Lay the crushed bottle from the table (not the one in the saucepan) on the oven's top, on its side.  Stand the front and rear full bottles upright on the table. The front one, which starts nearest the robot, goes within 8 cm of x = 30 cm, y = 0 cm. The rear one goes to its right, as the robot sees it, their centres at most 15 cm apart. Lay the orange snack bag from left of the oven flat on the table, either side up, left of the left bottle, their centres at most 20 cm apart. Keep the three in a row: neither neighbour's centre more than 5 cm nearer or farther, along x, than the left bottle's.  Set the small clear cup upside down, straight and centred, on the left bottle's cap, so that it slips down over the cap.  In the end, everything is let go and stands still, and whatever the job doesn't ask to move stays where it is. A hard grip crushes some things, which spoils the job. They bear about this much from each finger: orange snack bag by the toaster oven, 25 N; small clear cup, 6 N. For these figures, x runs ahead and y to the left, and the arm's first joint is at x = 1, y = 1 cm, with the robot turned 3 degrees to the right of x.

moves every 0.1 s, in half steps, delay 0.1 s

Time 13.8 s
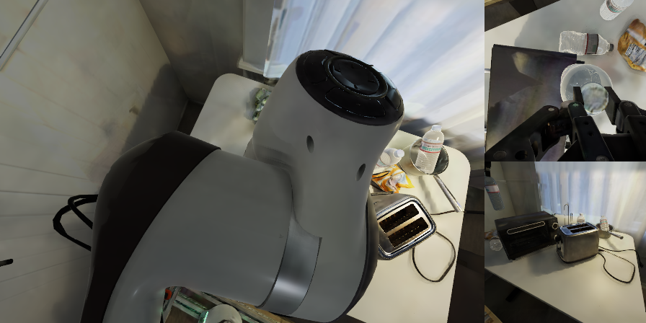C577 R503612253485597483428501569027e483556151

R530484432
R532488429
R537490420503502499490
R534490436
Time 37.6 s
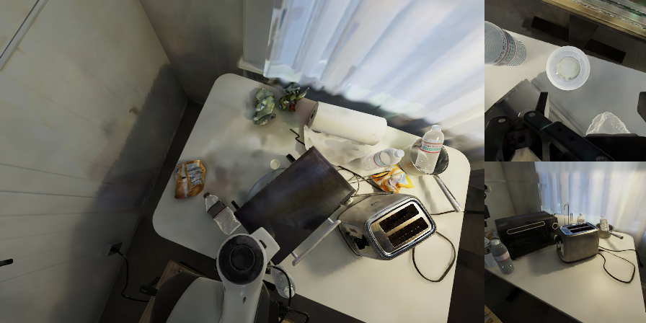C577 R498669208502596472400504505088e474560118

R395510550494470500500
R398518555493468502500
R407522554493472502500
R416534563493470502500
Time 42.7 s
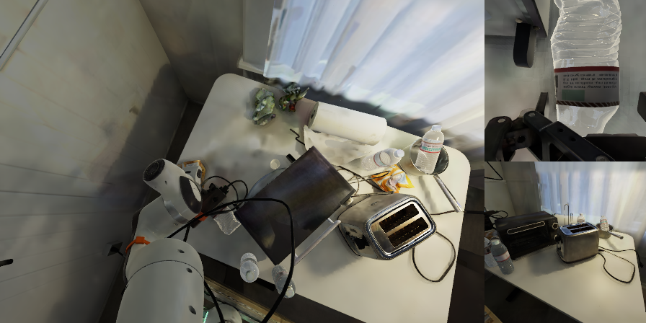C577 R472712250532591473428505431089e480568188

R514530496
R513526498
R511524498
R511524498
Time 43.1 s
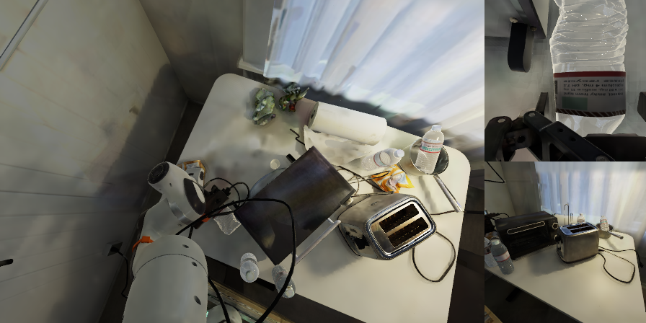C577 R473715249532591473428505431089e481569190

R511524498
R513526498
R513522498
R511518500
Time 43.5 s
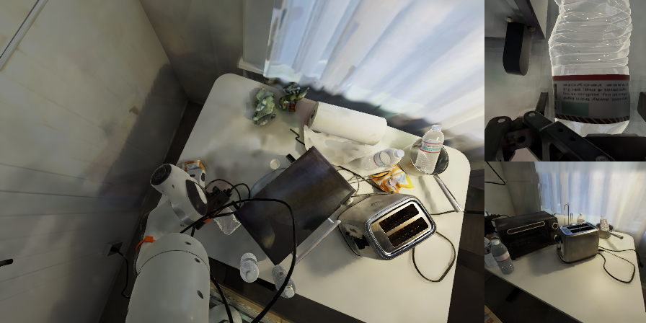C577 R474718249532591473428505431089e481570191

R508512501
R508508503500502500460
R508506503500502500460
R508506503500502500460
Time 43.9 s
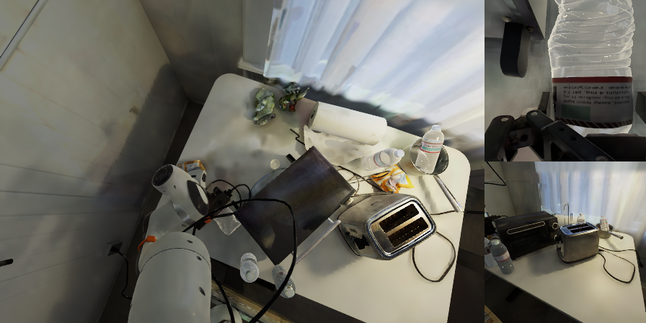C577 R474719248532591473428505431080e481571192

R506506502500500500460
R504506501498500499460
R502506501498500499460
R502506501498500499460
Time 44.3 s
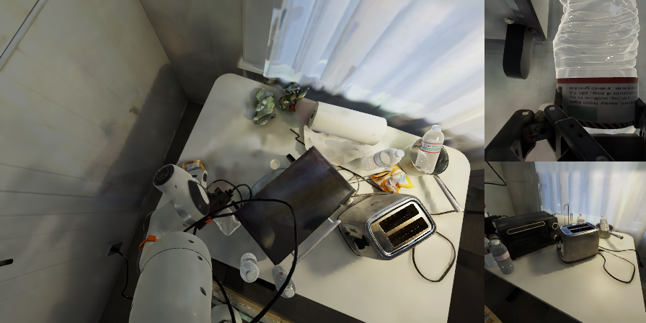C577 R475719248532591473427505432062e481571192

R502506501498500499460
R502506501
R502506501
R502506501
R502506501
R502506501
R502506501
R502506501
R502506501
R502506501
R502506501
R500506500
R500506500
R497482497
R492458493
R487412489
R482368485
R479330482497502501490
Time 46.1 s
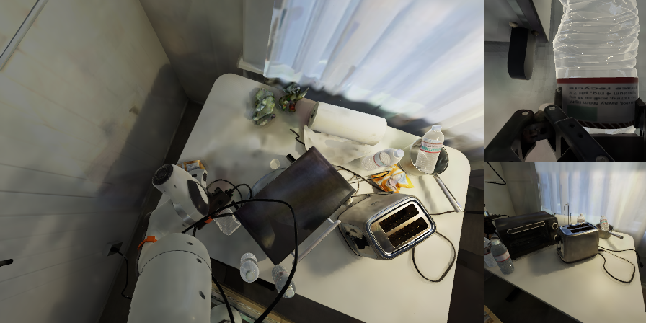C577 R475716249533590473427506432062e481569189

R483358481
R488354481499502504490
R491352478496504505490
R490338475494504504490
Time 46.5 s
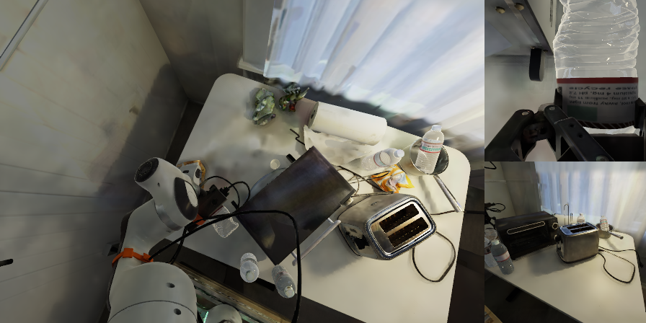C577 R473697249533590473426508433062e479562177

R488322479496504505490
R485316482496504505490
R497318484495510507490
R512324485495516507490
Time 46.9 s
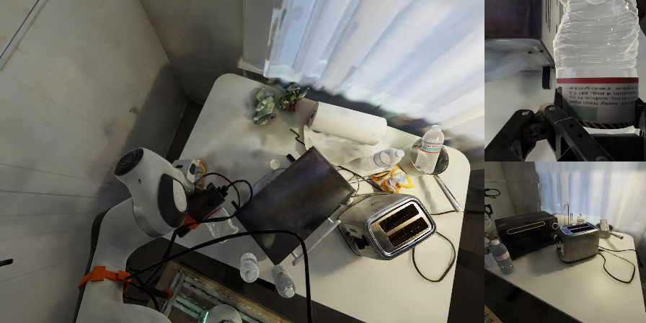C577 R474674248533590472424508436062e478558165

R536366489495524509490
R554404492497532509490
R556440492494532511490
R561466494494536511490
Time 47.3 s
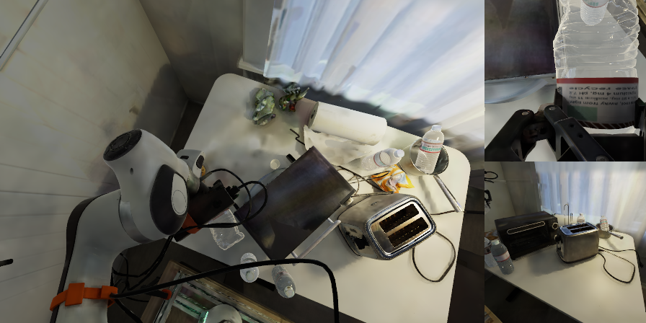C577 R482655248530590469416510446062e479557158

R561480496495538509490
R549488498495536509490
R552492502495538509490
R554492504497540509490
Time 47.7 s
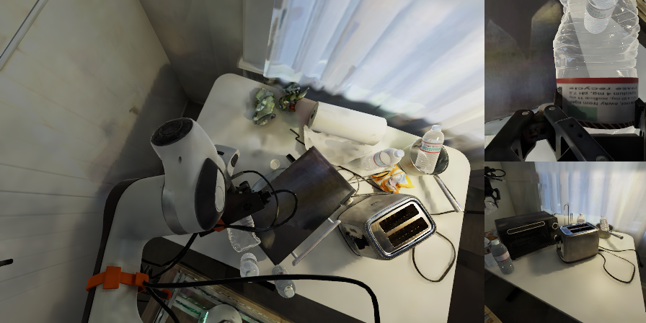C577 R496654248523590464408509462062e482557159

R547490506497538508490
R550490507497540508490
R554490509497542509490
R546488508497538509490
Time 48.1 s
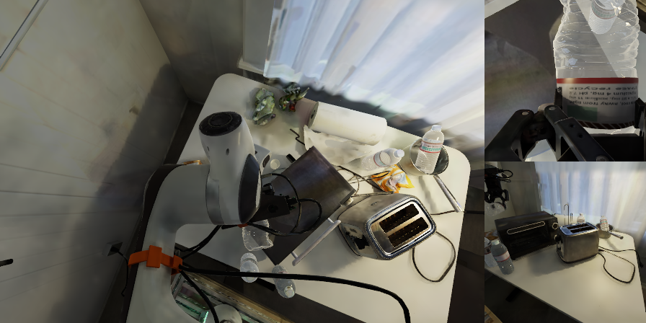C577 R508655249516591461402509480062e485558163

R552488510497538509490
R555488513497540509490
R546488514499538510490
R552488516499540510490
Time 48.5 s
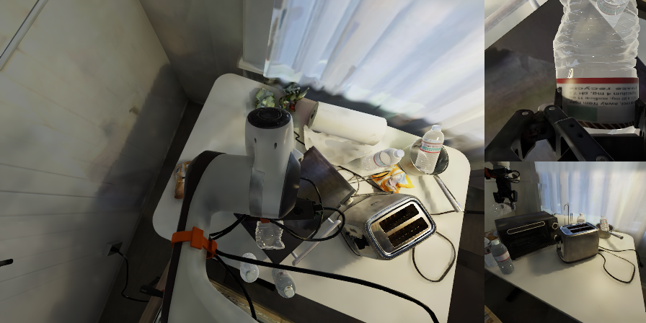C577 R520656250508591459400509499062e489559167

R555490518499540510490
R547488517499536510490
R551496518499538510490
R546502519499536508490
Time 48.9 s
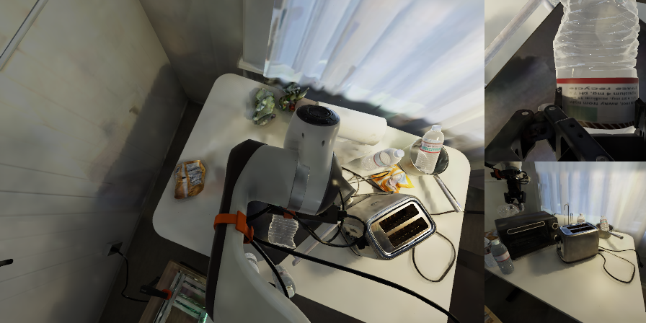C577 R533657250500591458402509518062e494561172

R538502520499532508490
R519512519499524510490
R502516518500516511490
R490518517501512509490
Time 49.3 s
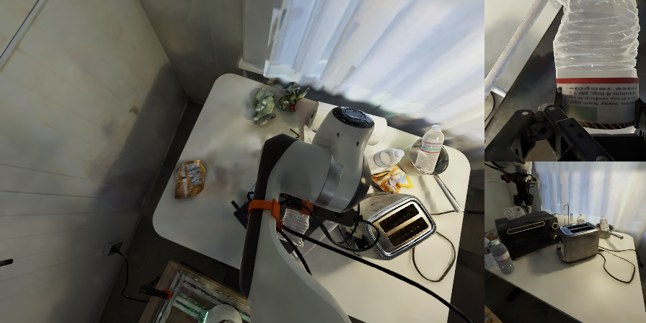C577 R542661251494591458406509532062e498564176

R485514518501508509490
R483510519504506508490
R483508519506504508490
R483506519506504508490
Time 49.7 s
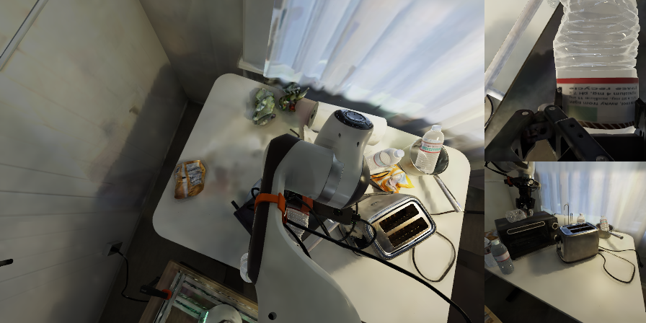C577 R543665251492590456407509534062e500565179

R481506517506504508490
R482508515506504508490
R480506514506504506490
R480502514506502506490
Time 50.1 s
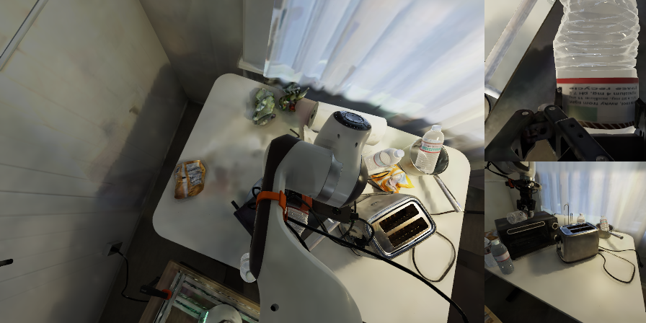C577 R543668251492590457407509535062e500566180

R480502514506502506490
R478502513506502508490
R479502512506502508490
R479500512506502508490
R480500510504502508490
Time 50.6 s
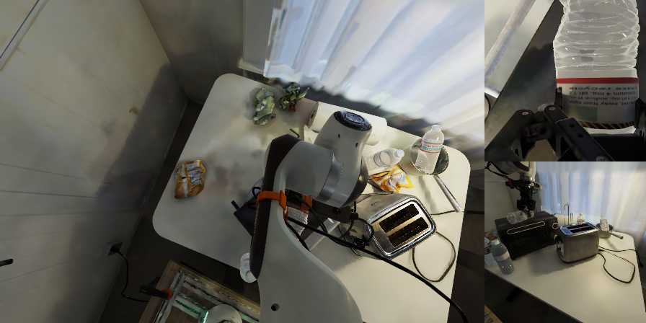C577 R543668252492590457407508535062e500566180

R480500510504502506490
R480500510504502506490
R480500510504502506527
R480500510504502506527
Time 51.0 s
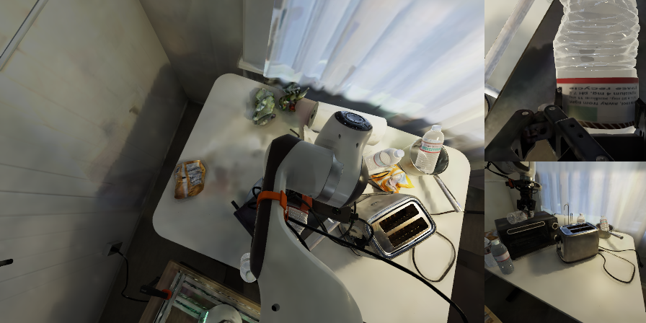C577 R543668252492590457407508536062e500566180

R480500510504500506527
R485498505502500505519
R490496503501498503510
R496494501
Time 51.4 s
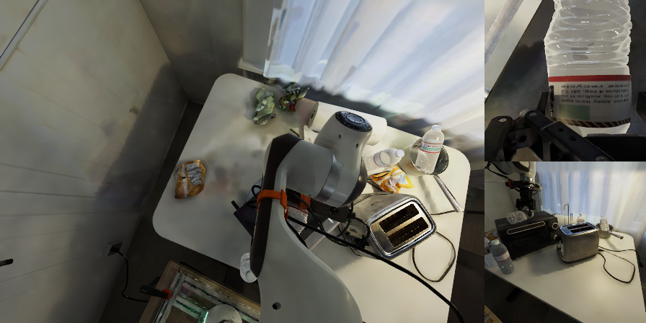C577 R541669253489590459407506537088e500566180

R498494499
R499494497
R501494498
R501494498
R501494498
R501496496
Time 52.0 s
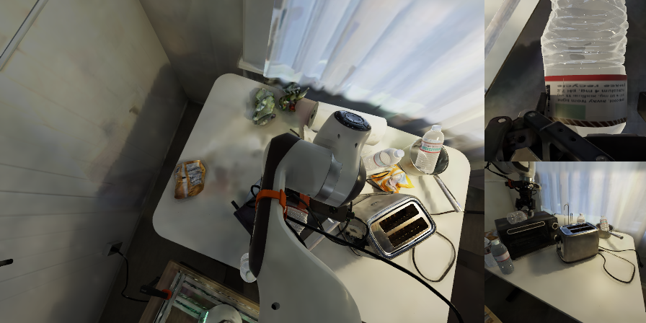C577 R540668254489591459407505536088e500566180

R501496496
R504476506
R505456515
R509418535496496501500
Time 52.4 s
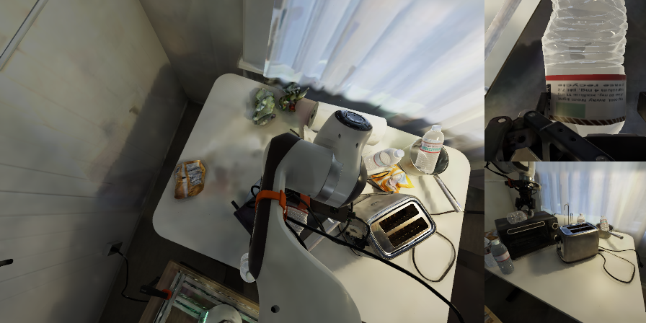C577 R541667254489591460407505536088e500566180

R509386552494492500500
R493394568489482496470
R479418577483476494470
R476452572479474493473
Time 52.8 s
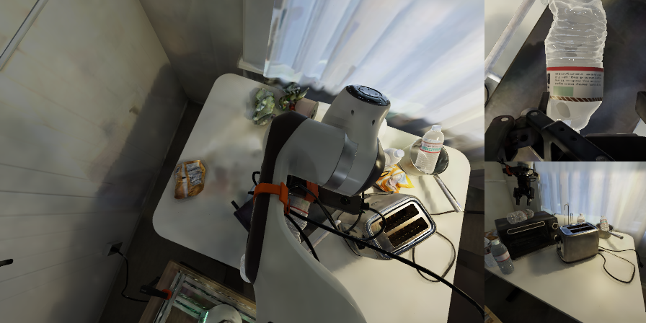C577 R539651259491591459405505531080e499566181

R464488570476470491483
R459510568474466489493
R467518556476470489500
R461518556476468489500
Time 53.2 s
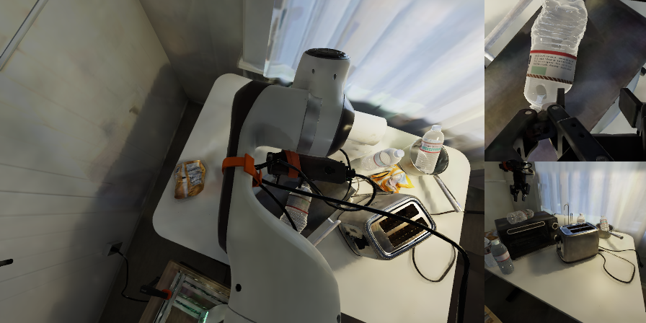C577 R531647268500587451402509516058e498571190

R456516557476466489500
R465512549479470488500
R461518556479466488500
R458522559477462488500
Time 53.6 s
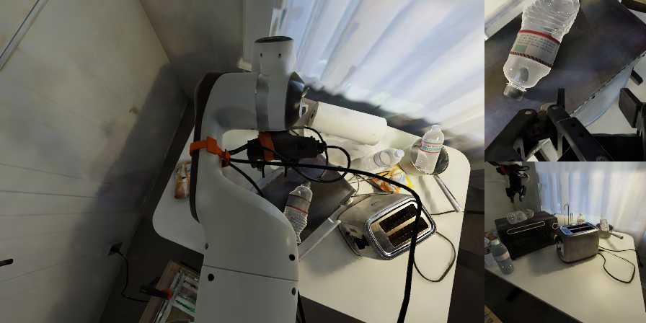C577 R522650274512582444401513498058e494578199

R472518549481472489500
R476532551479470488500
R481542555477466488500
R490558558475460487500
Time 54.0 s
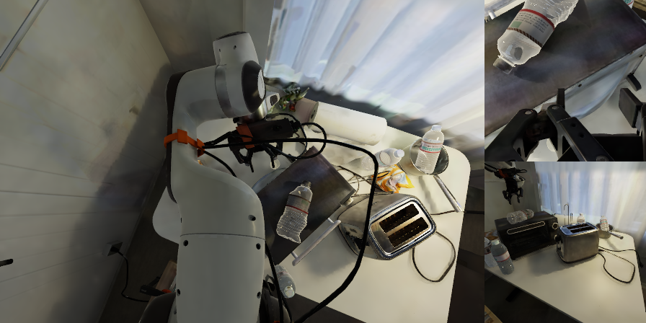C577 R515653280526576440404516479058e489586207

R493572561473456486500
R505584557473456486500
R515588552473458486500
R519568541479468488500
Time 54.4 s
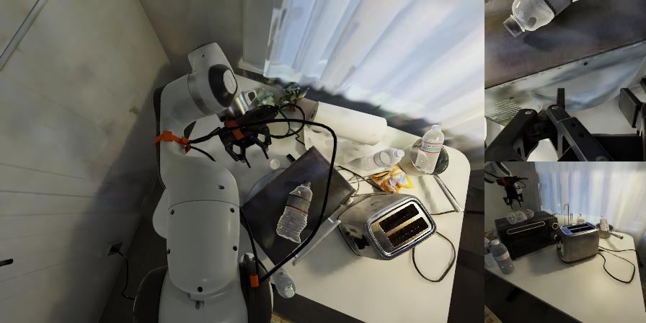C577 R513664286543566439412516455058e484596215

R526568541483468490500
R530572542483466490500
R528562542487470489500
R528572540485468488500
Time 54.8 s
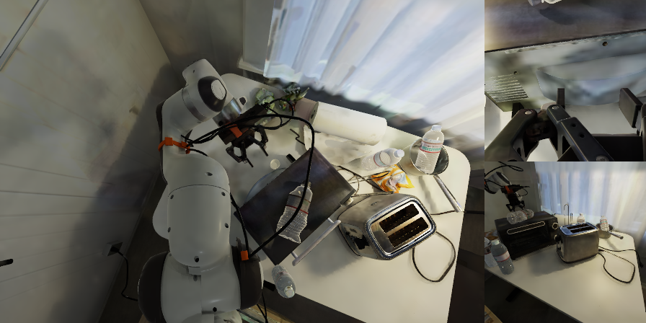C577 R515674290555558440421513440058e481604219

R530580540485464488500
R529574538485466488500
R529580532486466486500
R530584530484464486500
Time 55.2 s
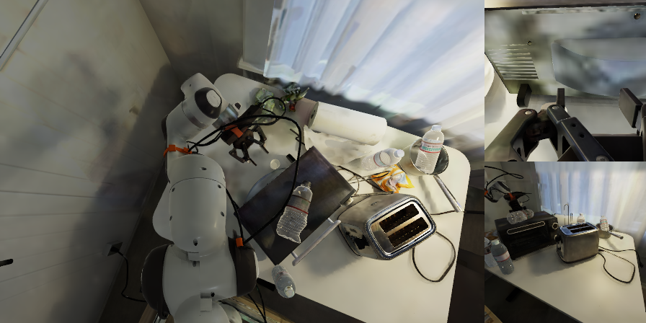C577 R518685294565553445431509428058e479611221

R529576527484466486500
R530576523483466488500
R529570521485468488500
R527562520489470490500
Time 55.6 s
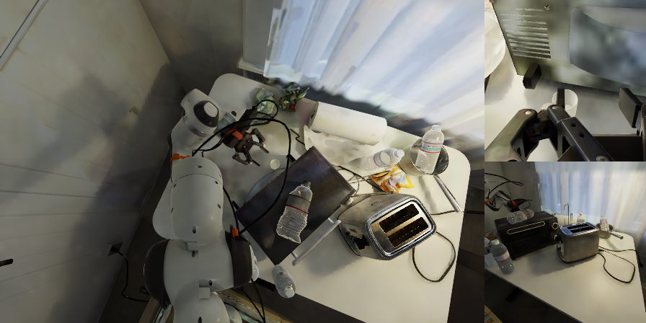C577 R521697296574546452443505418058e478616223

R523552519491474490500
R518538515493478491500
R516530514493482491500
R514524514494484492500
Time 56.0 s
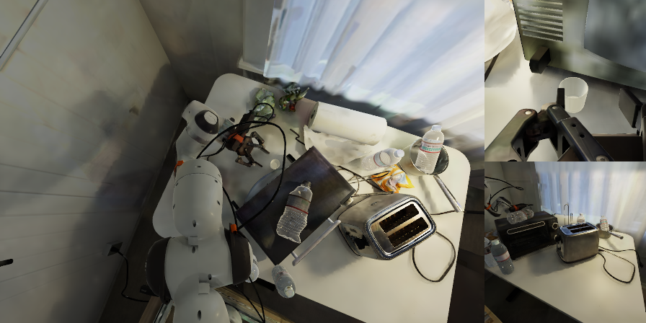C577 R523705297580543457452502412058e477618224

R514524515496484492500
R514524515496486492500
R512524513496486492500
R512524513496486492500
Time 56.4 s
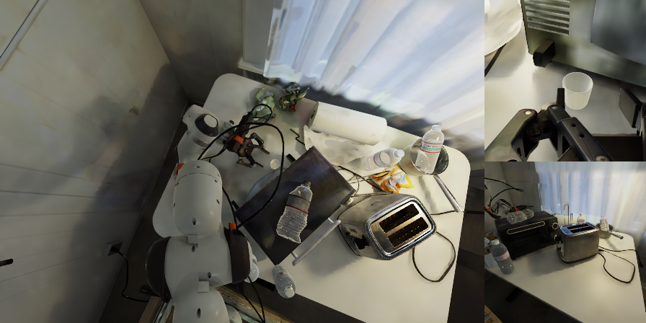C577 R524708298582541460456500410058e477619224

R512522513496486492500
R511516512499488491500
R509510512499490491500
R508506513500492494500
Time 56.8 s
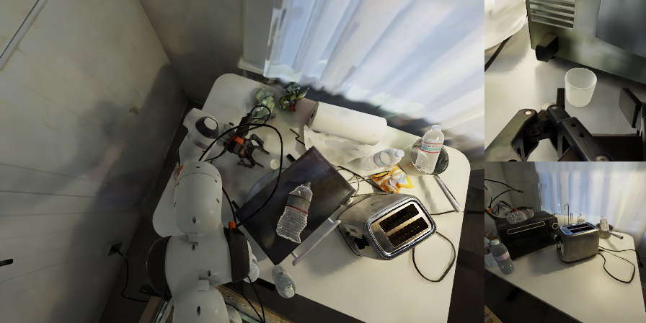C577 R525710298583540462459499409058e477620224

R506506513500492494500
R508506513500494494500
R508504513500494494500
R505506510500494494500
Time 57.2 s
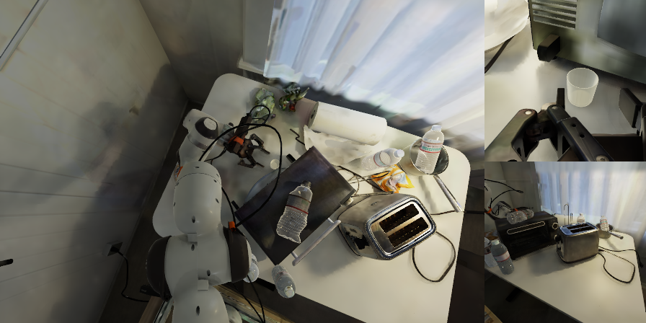C577 R525710298584539463460499408058e477621224

R504506508
R501504504
hold
hold
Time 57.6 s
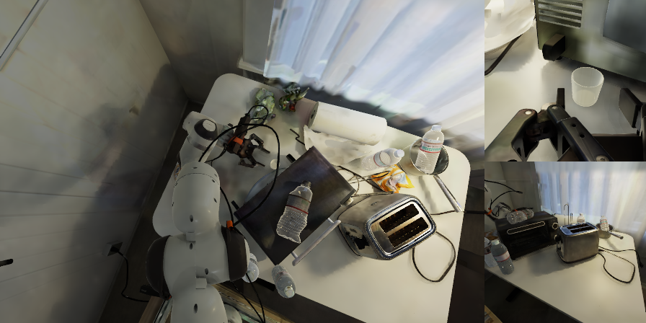C577 R525711299586537465462499407058e476622224

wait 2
R514506496501510498500
R527514490499518496500
R536518481498518495500
R537522473496518499500
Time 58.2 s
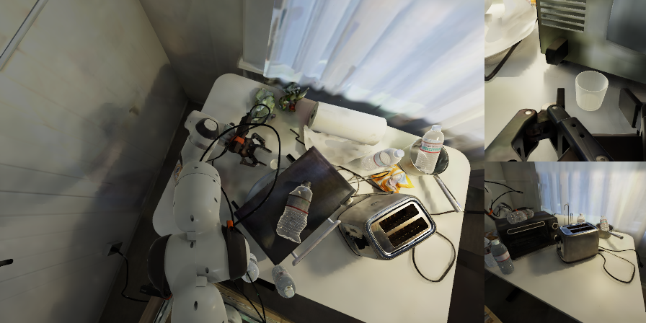C577 R528711300586535464461501408058e476623225

R532520469496516501500
R525512471497514501500
R518506474499512504500
R511504474499510504500
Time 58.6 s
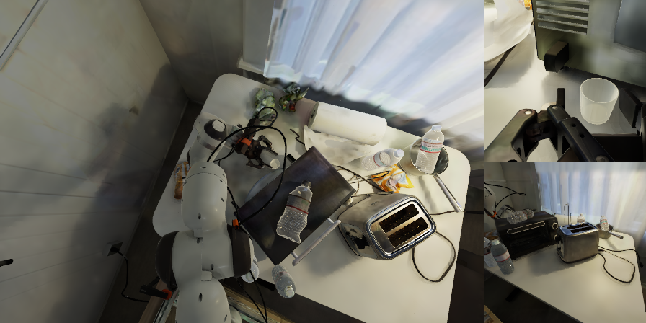C577 R534714298585533460457501410058e478627225

R509504476499508504500
R509506474499508504500
R512506472499506504500
R510506472499506504500
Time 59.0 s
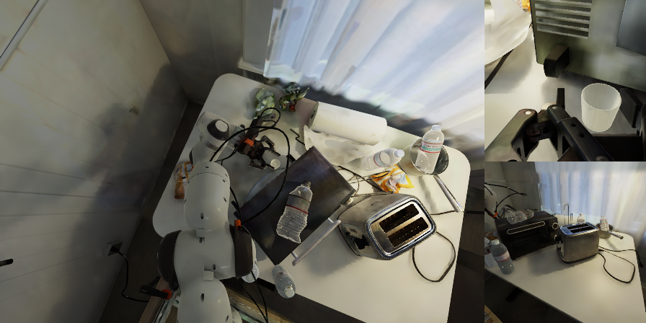C577 R536714297585533459456501410058e480627225

R507506475499506504500
R502506477501506504500
R499504480501504504482
R498504482501504504482
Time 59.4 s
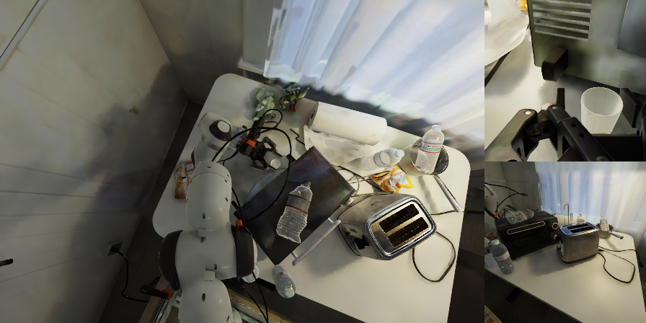C577 R538714296585532458456501410057e480627225

R496504482501504504485
R498504482501504504500
R498504482501504504500
R497504484501504504500
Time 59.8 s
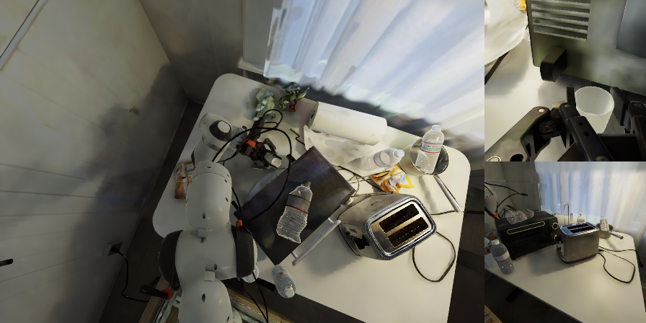C577 R538714295585532458455500411040e480627225

R496502488
R496502494
R496502499
hold
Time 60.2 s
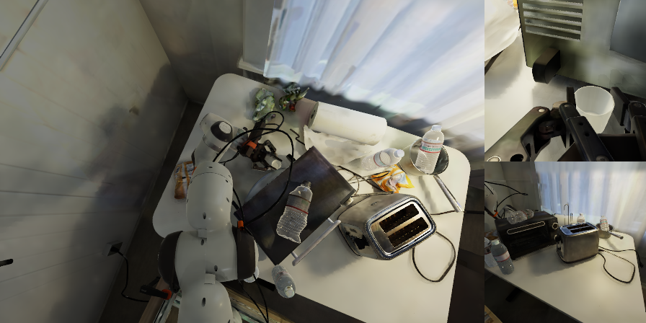C577 R538714293583534456454499411040e481625225

hold
hold
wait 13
R488492509506500496500
R478484513511500493500
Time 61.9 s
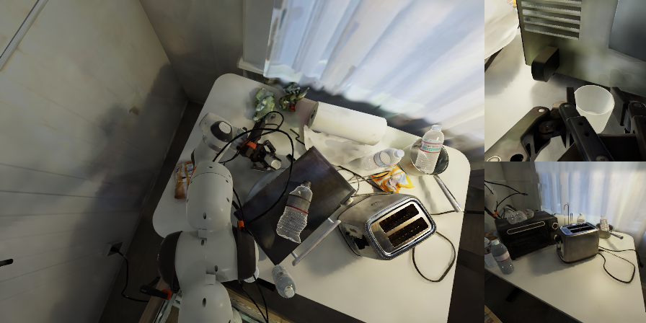C577 R537714294583535457454500411040e481624225

R465476520515498488500
R460468522515498486500
R461464520514496486500
R468462518511498487500
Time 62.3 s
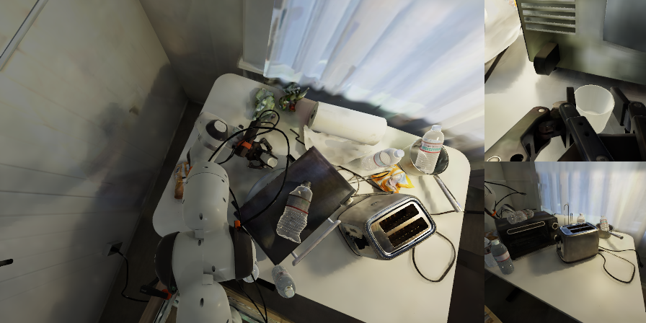C577 R532714296584536459454508412040e479624225

R481464510507498487500
R488466509506498489500
R492466506506498489500
R491466507504498489500
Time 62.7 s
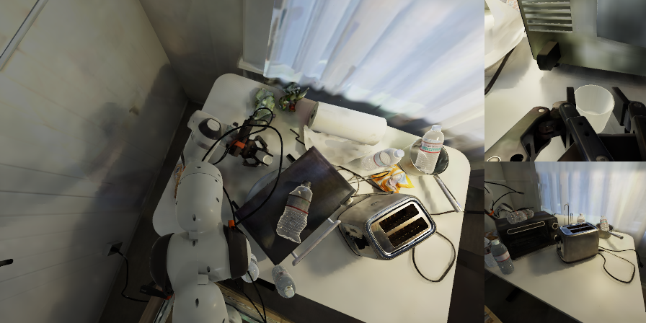C577 R528712298585536461454514412040e476624225

R489464507504498489500
R488464509504498489500
R489466507504498489500
R494468504502498488500
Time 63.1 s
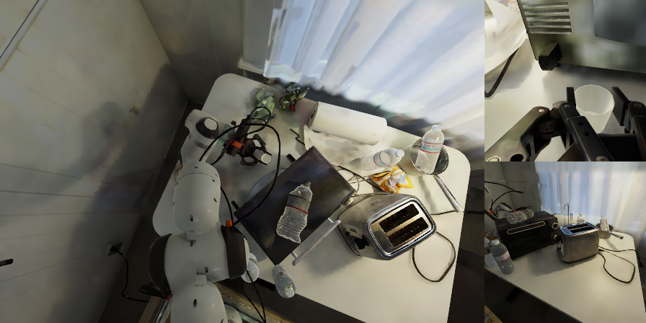C577 R526711299585536462454517413040e476624225

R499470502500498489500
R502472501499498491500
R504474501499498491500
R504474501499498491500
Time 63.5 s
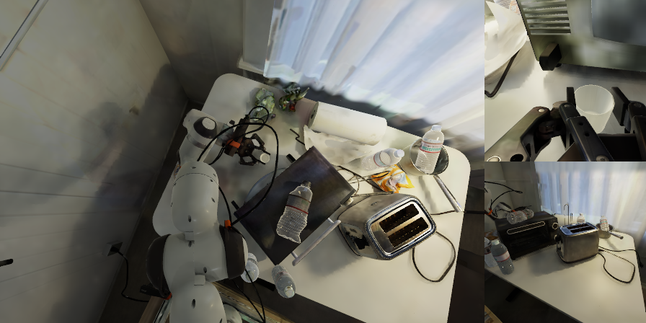C577 R525710300586536463454519413040e475624225

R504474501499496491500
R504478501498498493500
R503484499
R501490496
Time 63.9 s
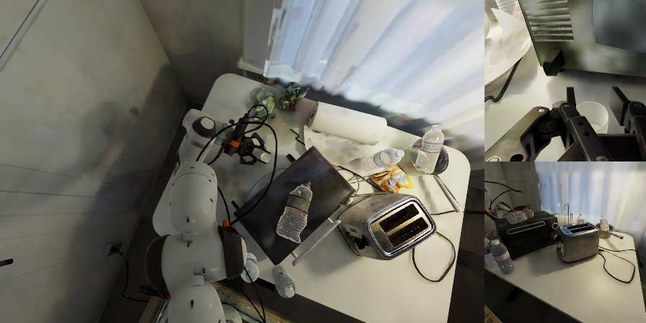C577 R526708300587533463455520413040e474624224

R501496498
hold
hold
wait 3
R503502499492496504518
